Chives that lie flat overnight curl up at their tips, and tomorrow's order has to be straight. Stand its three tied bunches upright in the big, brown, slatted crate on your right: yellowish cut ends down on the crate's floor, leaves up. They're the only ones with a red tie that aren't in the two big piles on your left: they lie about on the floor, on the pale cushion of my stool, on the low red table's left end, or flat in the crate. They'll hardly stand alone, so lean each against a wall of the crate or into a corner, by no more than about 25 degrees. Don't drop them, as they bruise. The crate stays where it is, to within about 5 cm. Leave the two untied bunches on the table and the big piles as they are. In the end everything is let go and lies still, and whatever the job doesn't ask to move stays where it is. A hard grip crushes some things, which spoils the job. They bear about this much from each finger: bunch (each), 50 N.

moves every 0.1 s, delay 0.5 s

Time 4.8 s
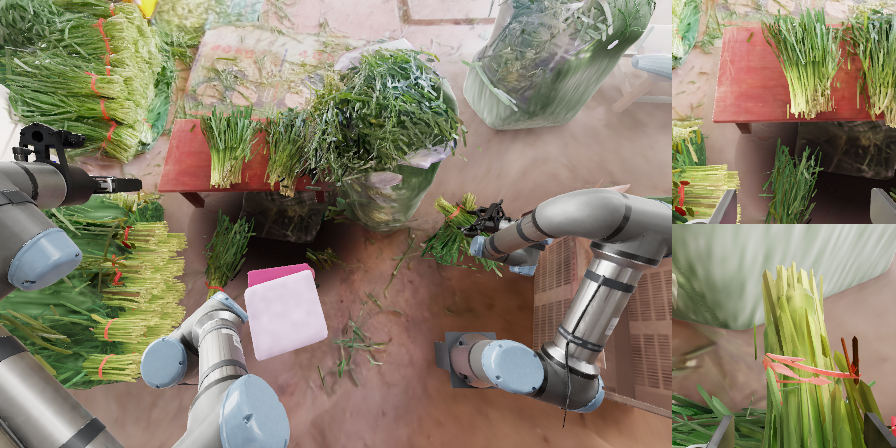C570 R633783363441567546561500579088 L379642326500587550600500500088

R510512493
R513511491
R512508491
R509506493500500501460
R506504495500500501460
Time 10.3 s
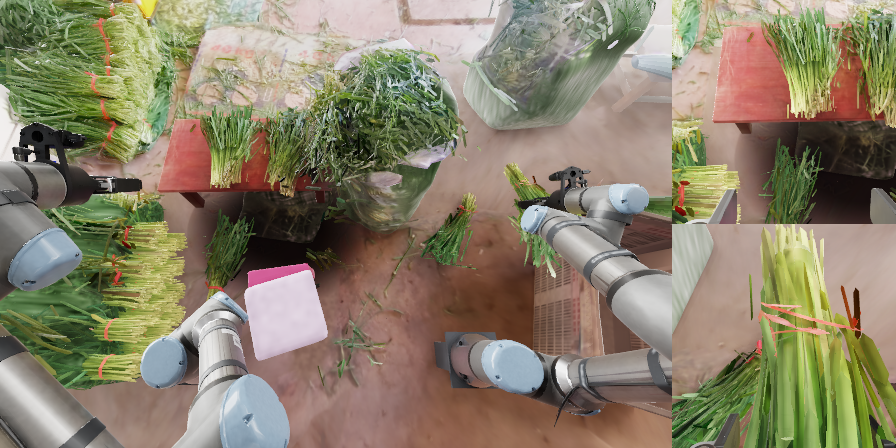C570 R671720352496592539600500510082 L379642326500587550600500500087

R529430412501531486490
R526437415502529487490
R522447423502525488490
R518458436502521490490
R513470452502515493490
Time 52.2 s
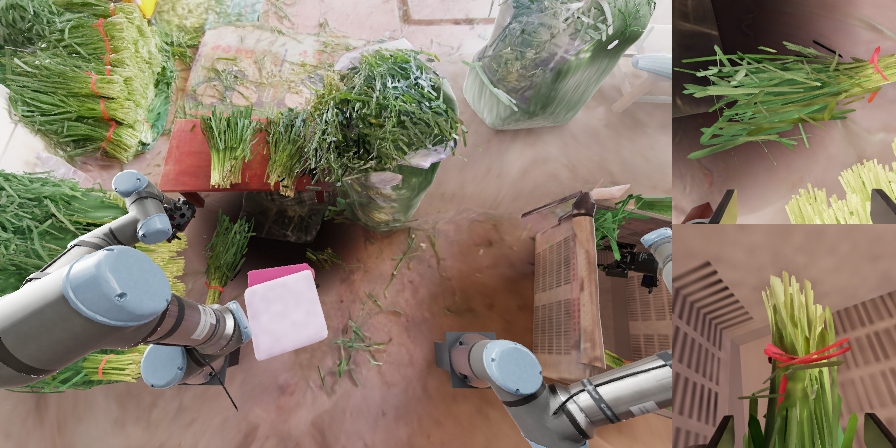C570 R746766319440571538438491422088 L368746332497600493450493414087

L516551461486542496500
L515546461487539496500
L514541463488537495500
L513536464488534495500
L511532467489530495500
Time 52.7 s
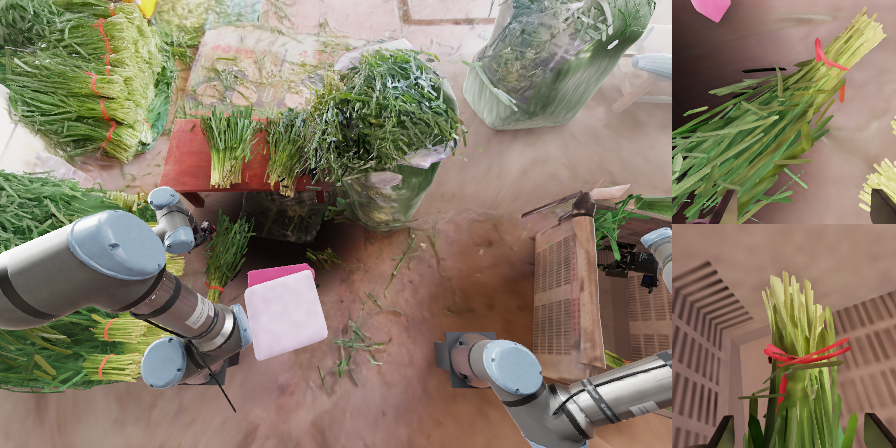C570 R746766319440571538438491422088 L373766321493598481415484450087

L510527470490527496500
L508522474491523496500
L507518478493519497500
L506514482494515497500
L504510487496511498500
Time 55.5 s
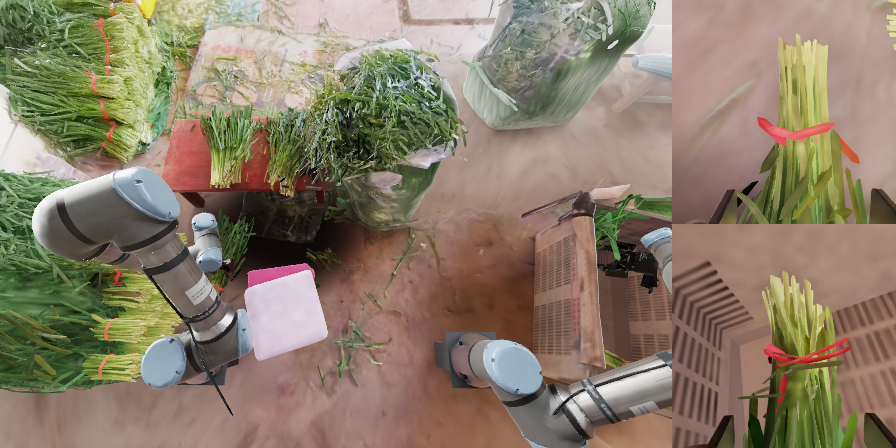C570 R746766319440571538438491422088 L378793301485590460401488510087

L499518512497501501500
L499515511
L500512514
L501508517
L501506519
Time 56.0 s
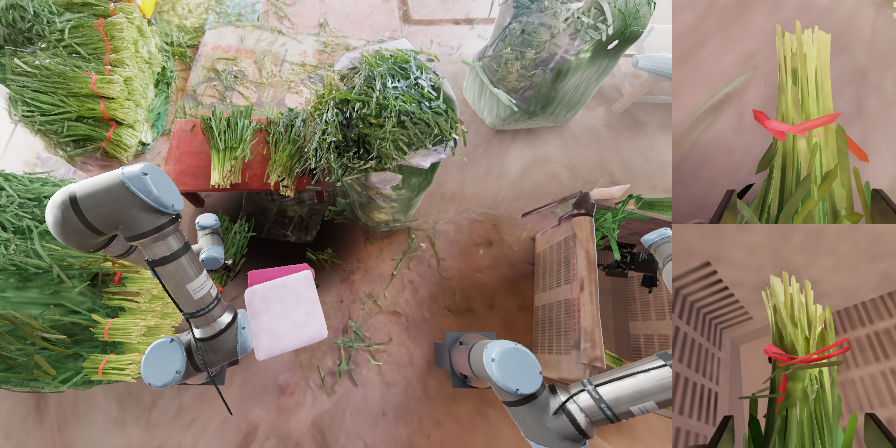C570 R746766319440571538438491422088 L377799302485589456401488510087

L502504519
L502502515500500500460
L501501510500500500460
L501501506500500500460
L501500503
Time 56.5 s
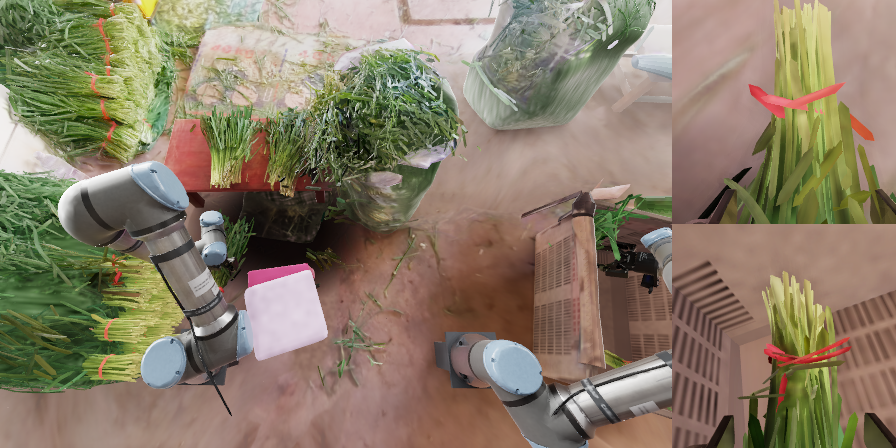C570 R746766319440571538438491422088 L377803307484588455401488511087

L501498502500500500460
L501498502500500500460
L501498501500500500460
L500499501500500500460
L500499501500500500460
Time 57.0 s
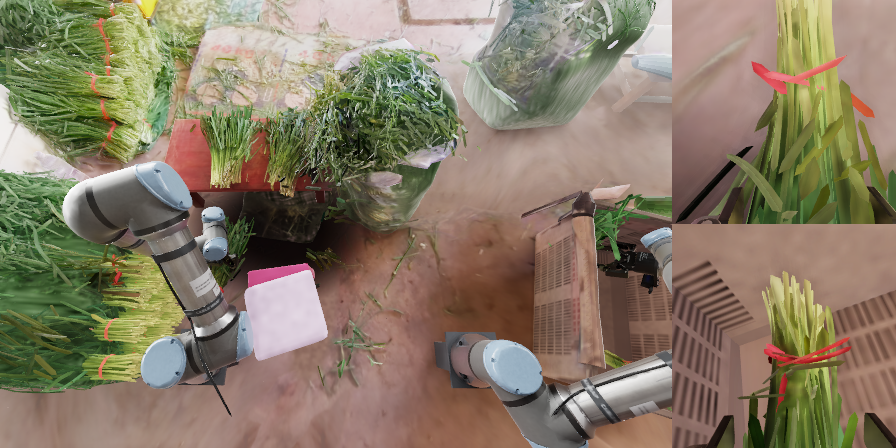C570 R746766319440571538438491422088 L377803309484588455401488511077

hold
hold
hold
hold
L500493501
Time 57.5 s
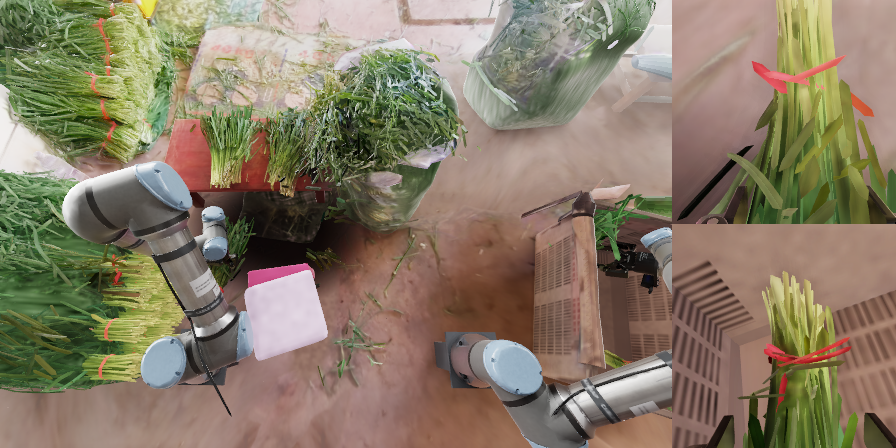C570 R746766319440571538438491422088 L377803309484588454401488511075

L500487501
L500481501
L500482501
L500480501
L500479501
L500477501
L500479501
L500484501
L500490501
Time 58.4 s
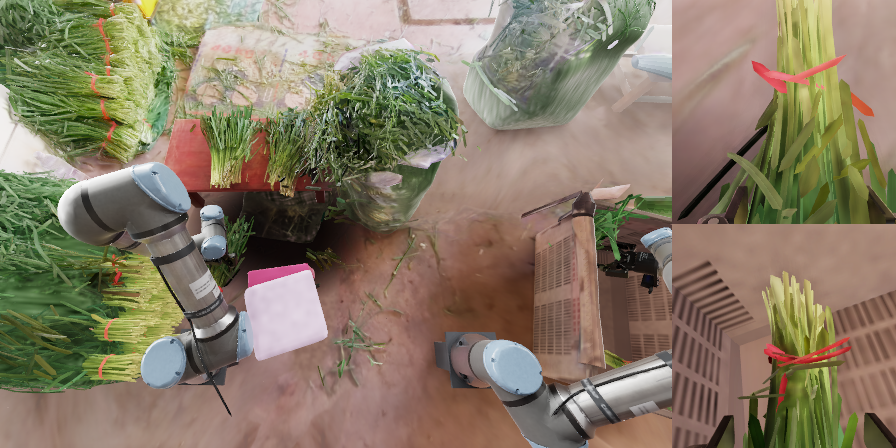C570 R746766319440571538438491422088 L377798309484588454401488511075

L500494501
L500496501
L500498501
L500498501
L500499501
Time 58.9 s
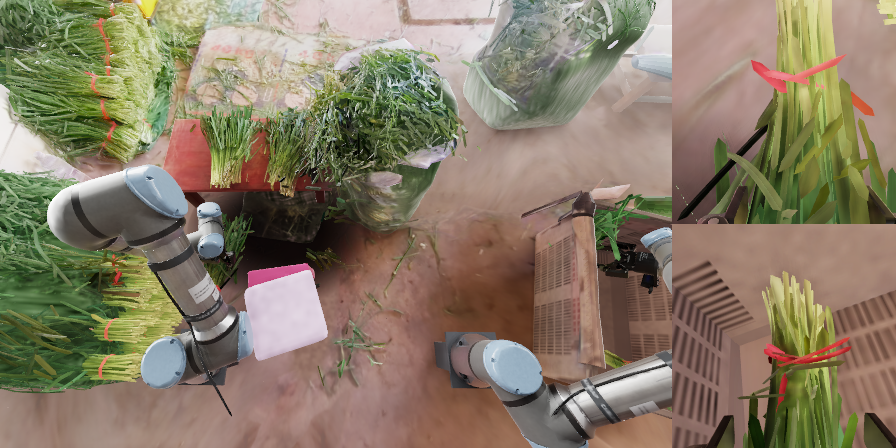C570 R746766319440571538438491422088 L377793309484588454401488511075

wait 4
L501496501500502500490
L505485503500507500490
L511468505500515500490
L519449505500524500490
L528430504499534500490
L536414500498542500490
L542403494498549501490
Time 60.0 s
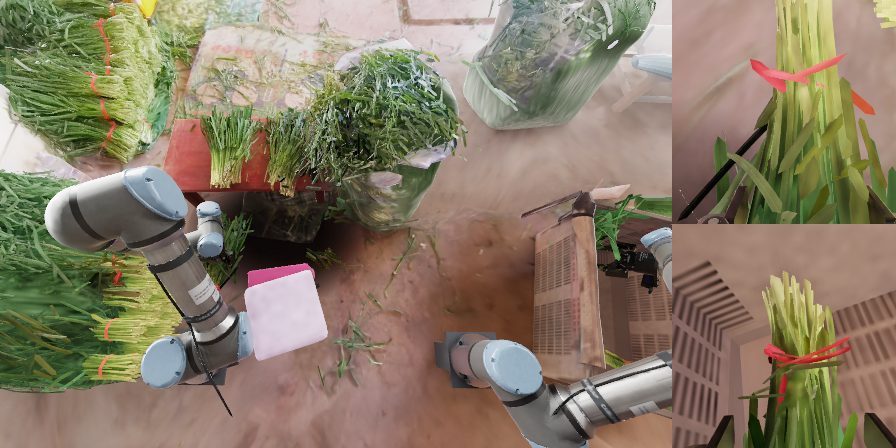C570 R746766319440571538438491422088 L378791310483588455402488513075

L546397485497553501490
L548397477496556502490
L546401468495556503490
L542409463495554504490
L536420460495551504490
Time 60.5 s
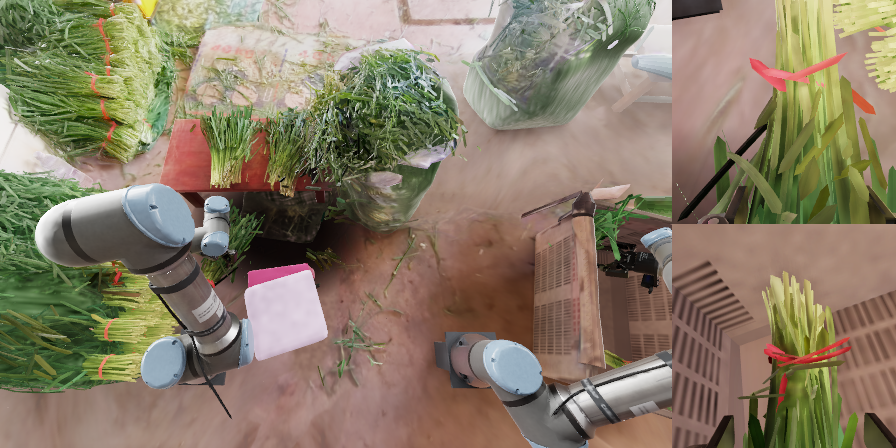C570 R746766319440571538438491422088 L385773311470587461410488542075

L529433461495545504490
L521447465496537504490
L514462473497527503490
L508477482498518502490
L504487489499510501490
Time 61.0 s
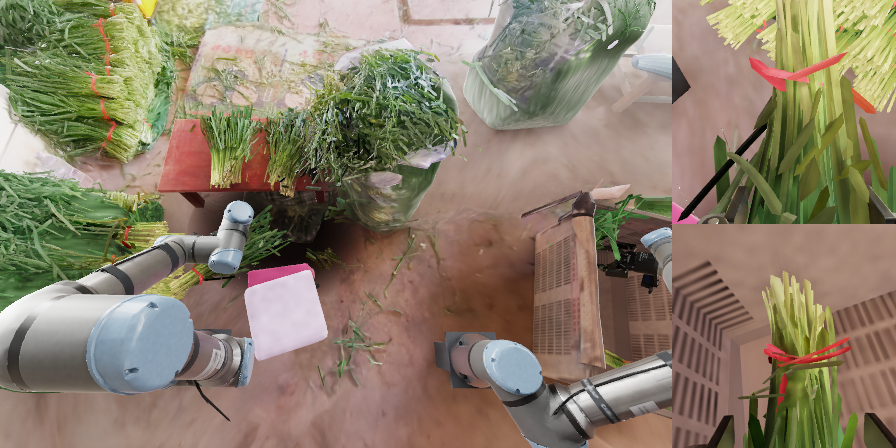C570 R746766319440571538438491422088 L399743304451585481448489585075

L502494494499505501490
L501497497
hold
hold
hold
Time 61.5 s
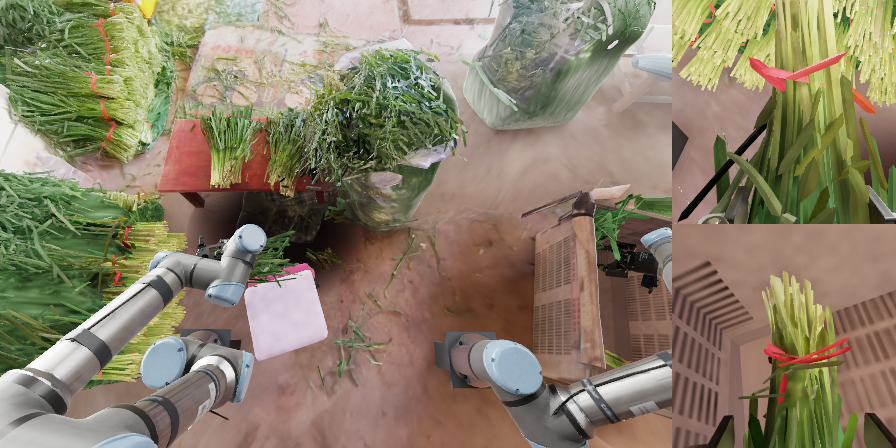C570 R746766319440571538438491422088 L404730295445583495478491597075

hold
L506501500501501500490
L523505499501504498490
L547510495502507497490
L573516487503511495490
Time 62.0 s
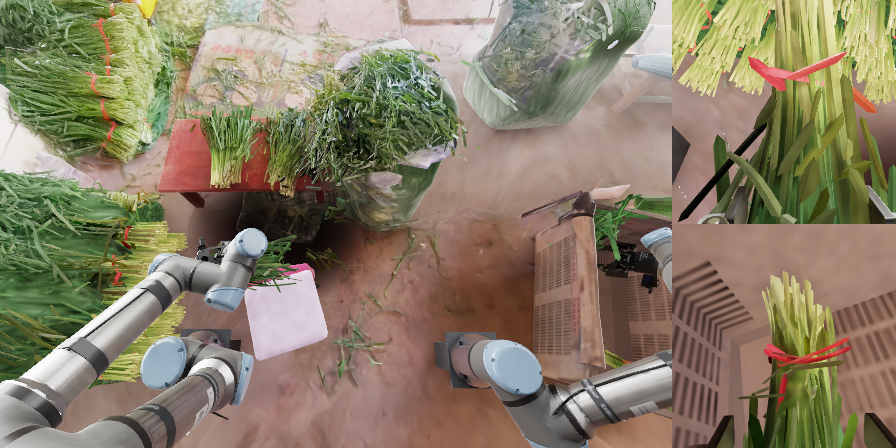C570 R746766319440571538438491422088 L405729294444583496479491597075

L595522475503514494490
L609526460503516493490
L612528445503517493490
L586522453502513495490
L577521446501512496490
L564518448501511497490
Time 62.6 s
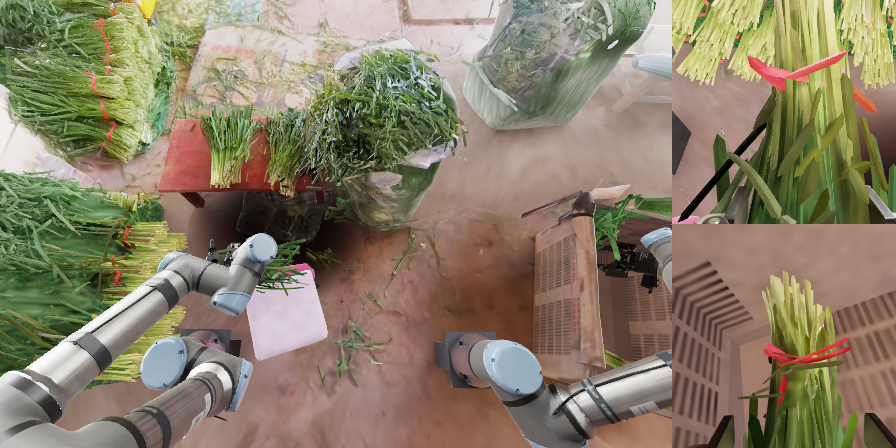C570 R746766319440571538438491422088 L417732293446584501486490598075

L550515454500509497490
L534511466500506498490
L521507479500504499490
L511504489
L506502495
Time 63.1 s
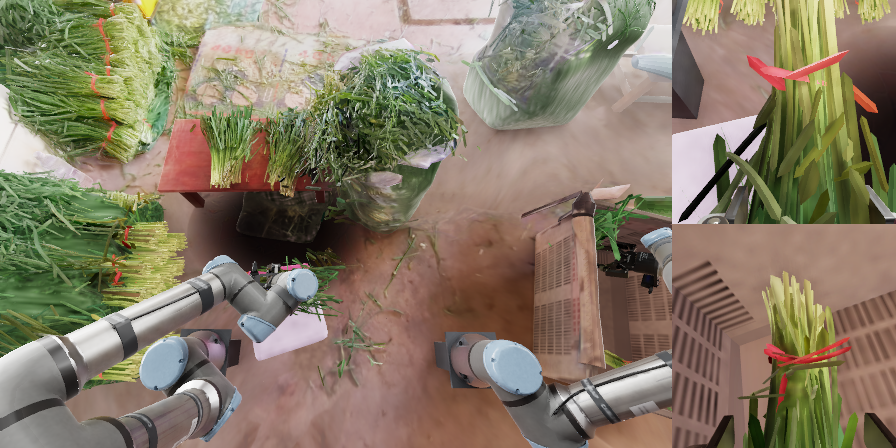C570 R746766319440571538438491422088 L446739279452587511501488599075

L503501498
L502501499
hold
hold
hold
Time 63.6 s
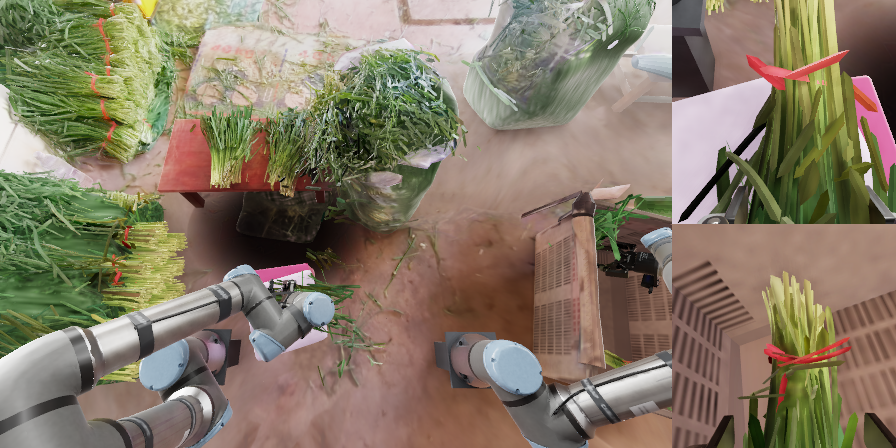C570 R746766319440571538438491422088 L454741271453587514506488599075

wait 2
L499506500500500498490
L499512500500500496490
L499518500499500495490
L499521499499500494490
L499523499499501494490
L499524499499501494490
L499519499499501495514
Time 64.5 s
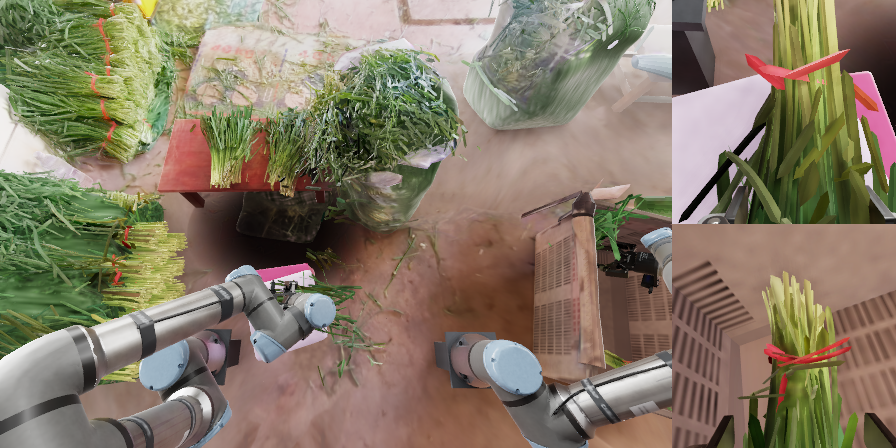C570 R746766319440571538438491422088 L455742271455588514506487599075

L499513499499500497513
L499508499499500498513
L498505498500500499513
L498504498500500500512
L498502499
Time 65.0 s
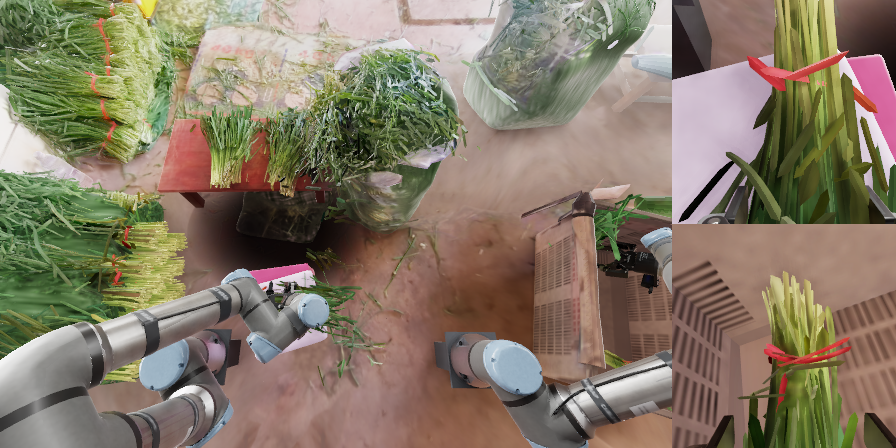C570 R746766319440571538438491422088 L455748271460591514506487599075

L498501499
L498501499
hold
hold
hold
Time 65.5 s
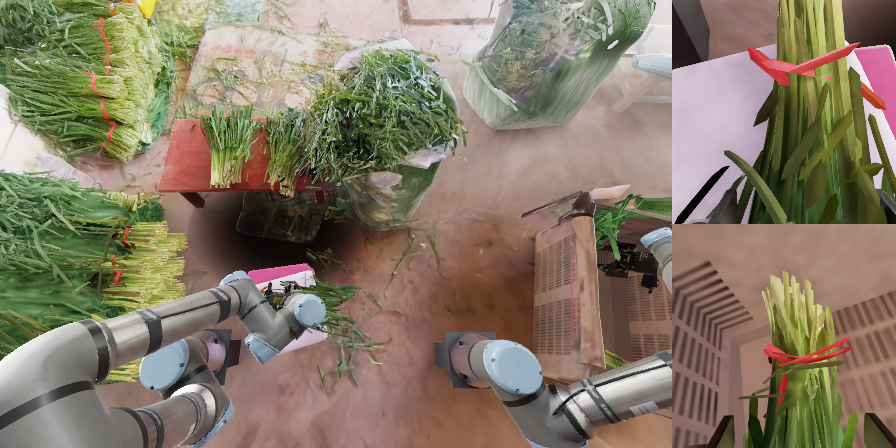C570 R746766319440571538438491422088 L455750271462592514506487599087

hold
L496497500
L492493500
L490488501
L489484502
L491481502
L493479502
L495478501
L497477501
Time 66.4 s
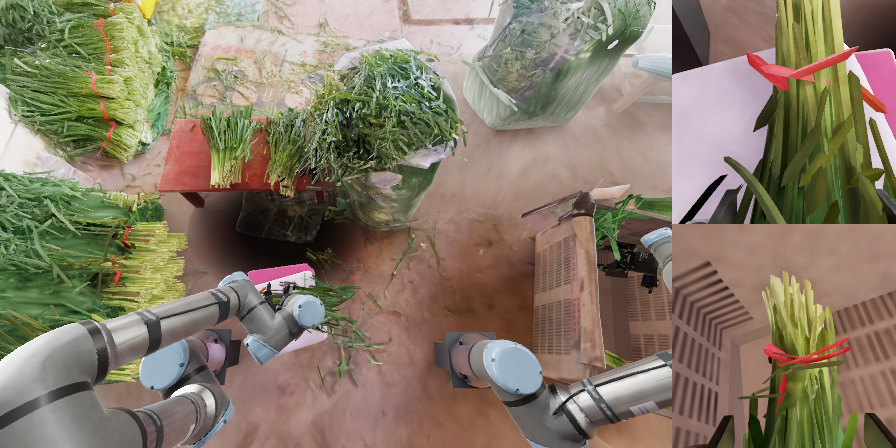C570 R746766319440571538438491422088 L453750270461591514506488599087

L499475502
L500475502
L500480503
L501486503
L501491502
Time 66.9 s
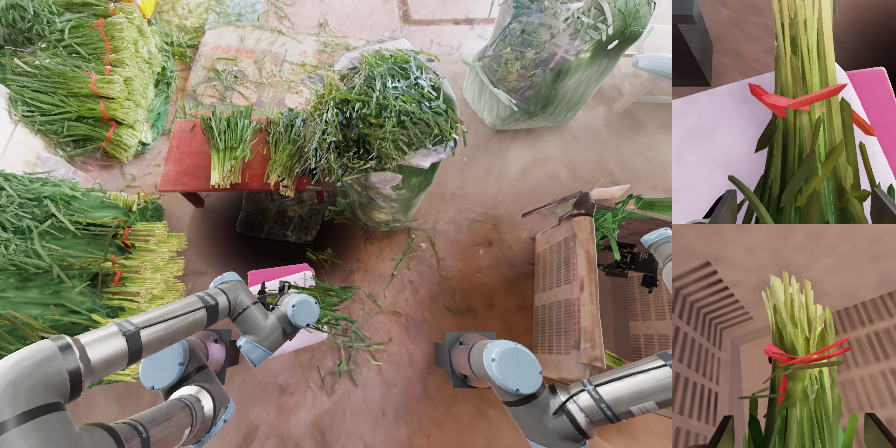C570 R746766319440571538438491422088 L451744270461591513506488599087

L501495502
L501497502
L501498502
L501498502
L501499502
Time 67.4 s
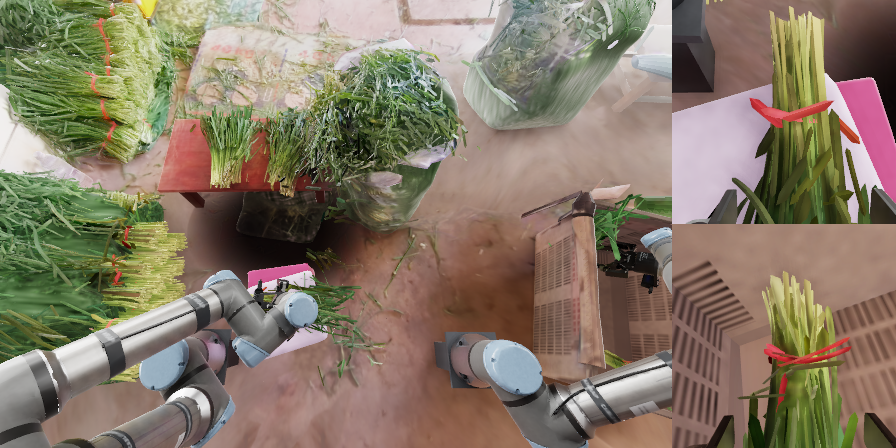C570 R746766319440571538438491422088 L450738270461591513506488599087

hold
hold
hold
hold
hold
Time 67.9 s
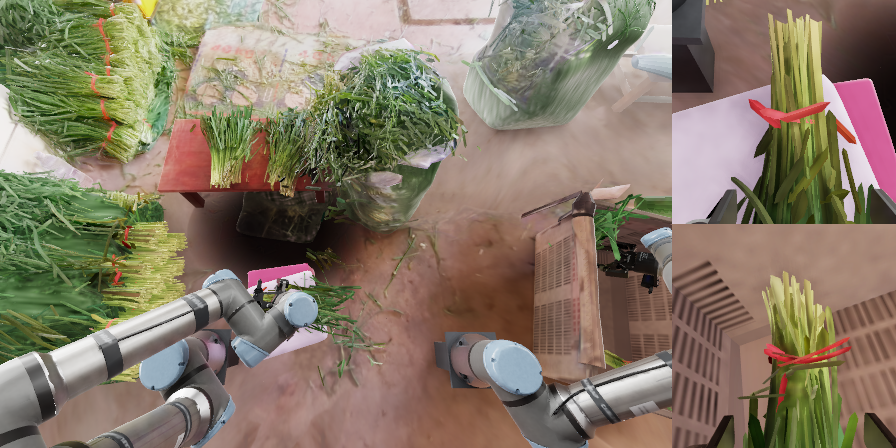C570 R746766319440571538438491422088 L450738270462591514506488599087

L500498503499499500500
L499492514499495500500
L497482531498490499500
L493469552497483499500
L485456572496477499500
L473443588496471498500
L457432598495466497500
L461444578496473498500
L447438578496471497500
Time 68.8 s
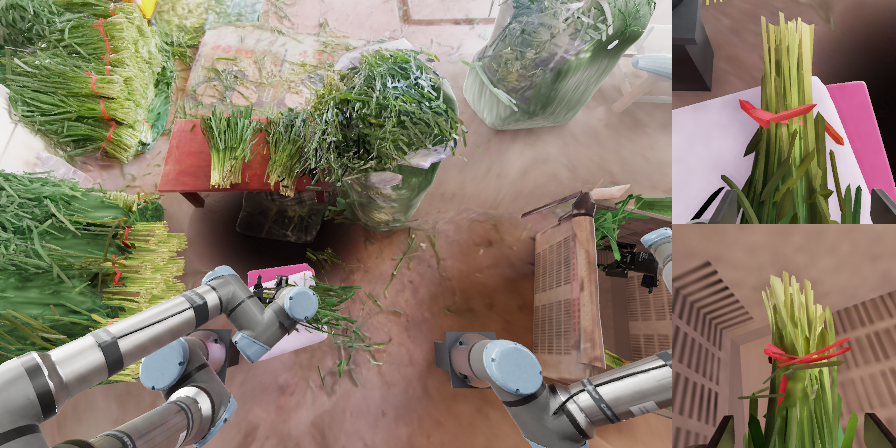C570 R746766319440571538438491422088 L450735275461592511500488599087

L433431576496469497500
L418423576497466496500
L431437557497473497500
L424435550498473497500
L422437540498474496500
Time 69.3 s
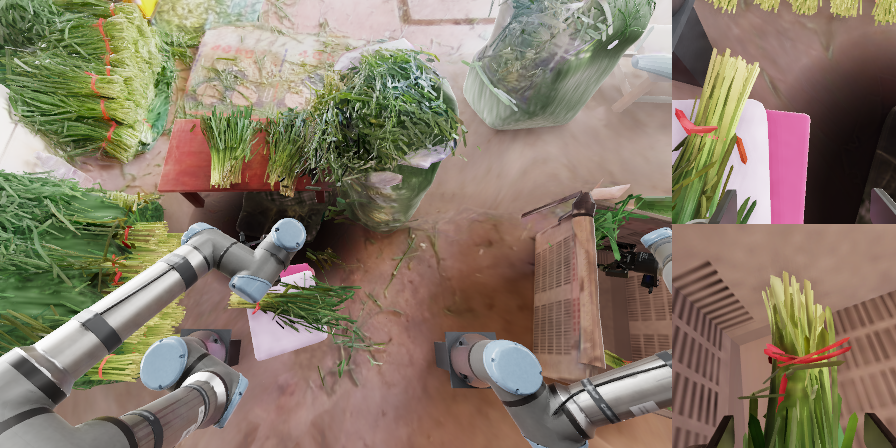C570 R746766319440571538438491422088 L439716303463593494468493595087

L420437533498474496500
L426443525498477496500
L441455517499482497500
L461470509499488498500
L477483504499493499500
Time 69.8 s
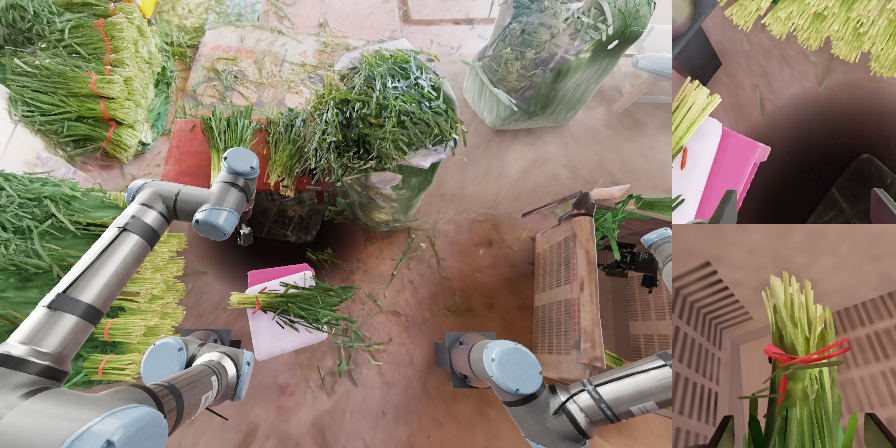C570 R746766319440571538438491422088 L417696322470594481441497581087

L489491502500496500500
L495496500
L498498500
hold
hold
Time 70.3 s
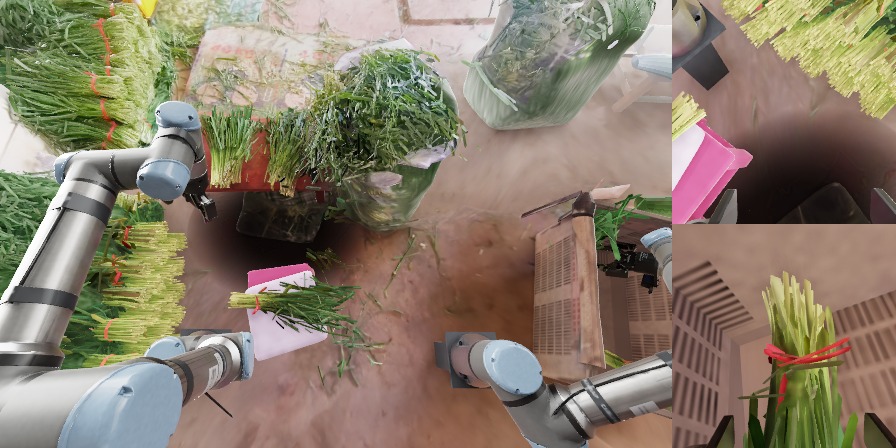C570 R746766319440571538438491422088 L401684327476594476428500569087

hold
hold
R499485497
R494446490500496498500
R485394478499492495500
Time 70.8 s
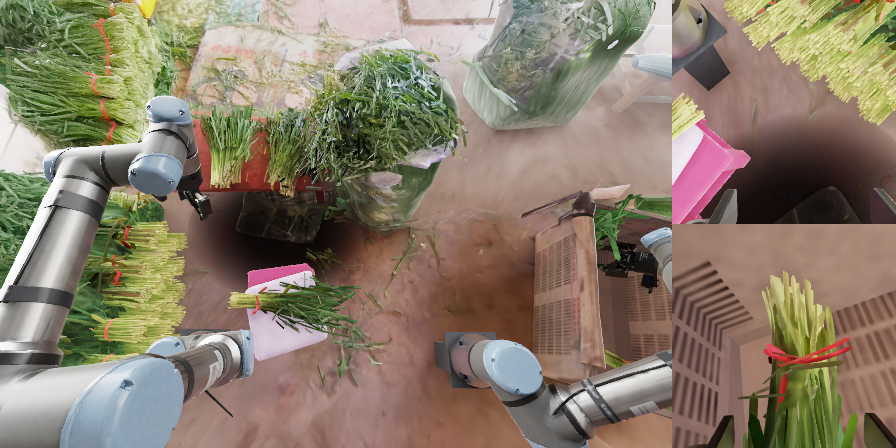C570 R746765319440571538438490422088 L400683327476594475427500568087

R486401479499492495500
R473366467499489493500
R477397473499492495500
R463376462499489494500
R470406470499492495500
R461398463499491495500
R463412466500492496500
R471435473500494497500
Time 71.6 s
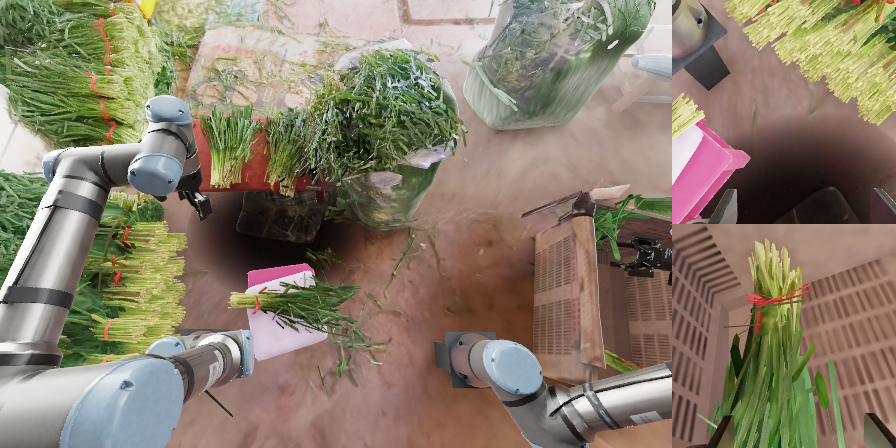C570 R742736313441573533444493417088 L400683327476594475427500568087

R480457482500496498500
R489477489
R494489494
R497495497
R499497498
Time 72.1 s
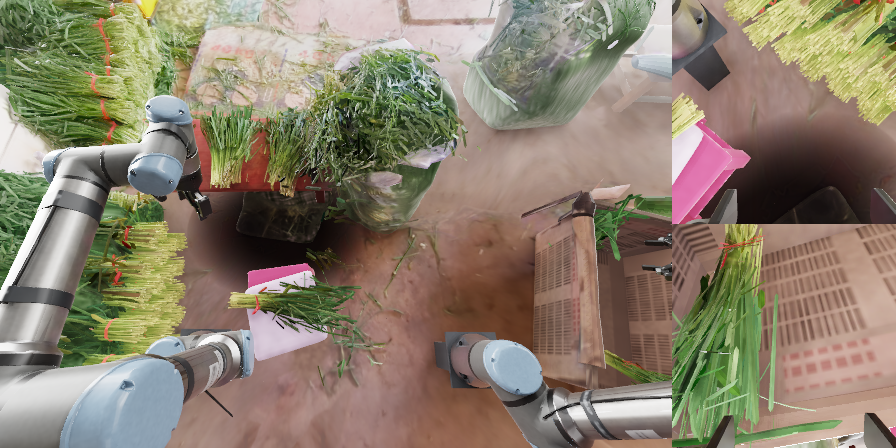C570 R731707303442577528451495413088 L400683327476594475427499568087

hold
hold
hold
hold
R498500503500499499500
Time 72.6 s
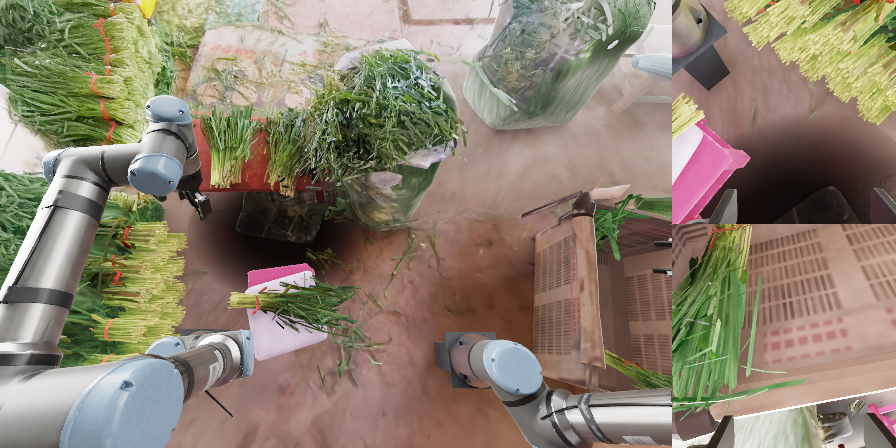C570 R729701300442577526453495412088 L400683327476594475427499568087

R488498511501495498500
R473496523502489496500
R454493537503481494500
R433490549505473492500
R412488557507466490500
R392487561509459488500
R412490547507466490500
R399491544509462489500
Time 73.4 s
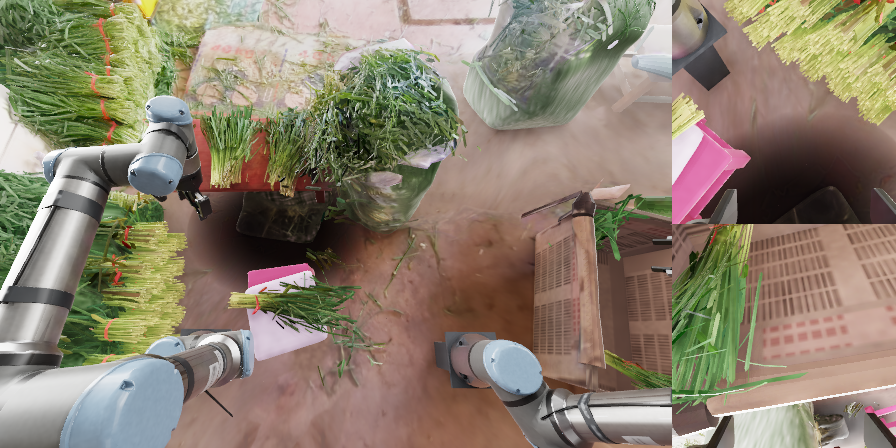C570 R723700304442579523460497408088 L400683327476594475427500568087

R386492539510457489500
R367492535513449487500
R391495526511458490500
R382497517512454490500
R376499507514450490500
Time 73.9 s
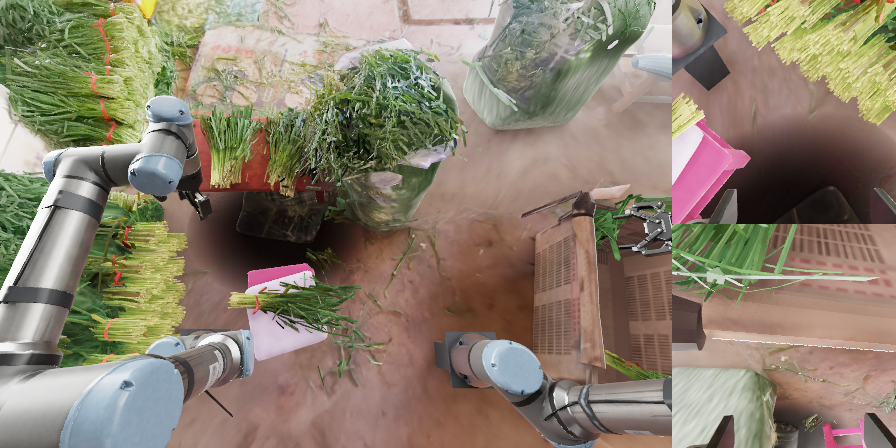C570 R695696320446584508497507400088 L400683327476594475427500568087

R364502497516444490500
R392503494513454492500
R391506484514452492500
R394510475515449493500
R391513466517445493500
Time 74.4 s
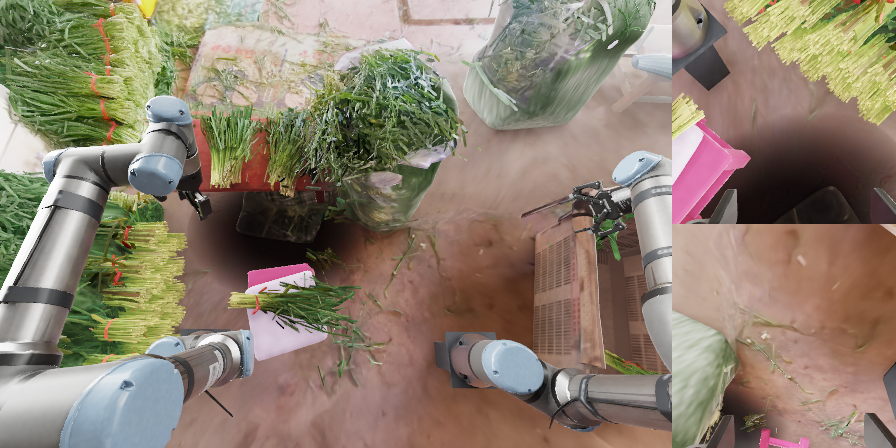C570 R663695328454589496540516410088 L400683327476594475427500568087

R393517458518442494500
R401520453518442495500
R412522451517445496500
R425523452516449497500
R438522456514455498500
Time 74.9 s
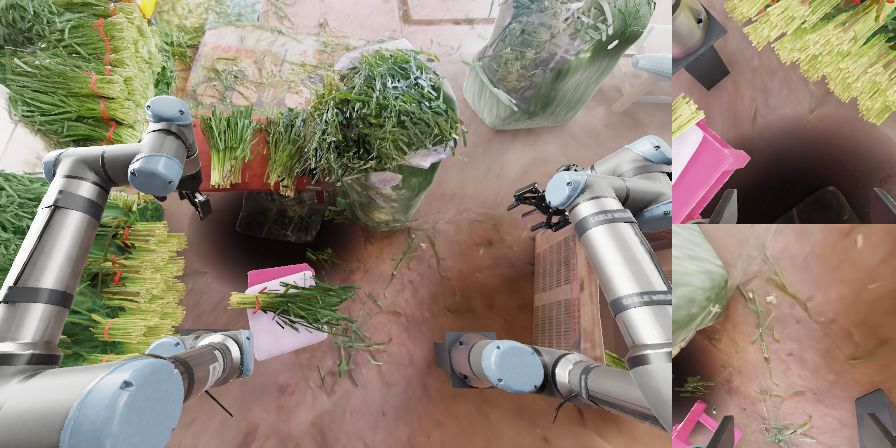C570 R624696323468594488585523452088 L400683327476594475427500568087

R451520461512462498500
R463517469510469499500
R475513477507478499500
R484509485505486500500
R491505492503492500500
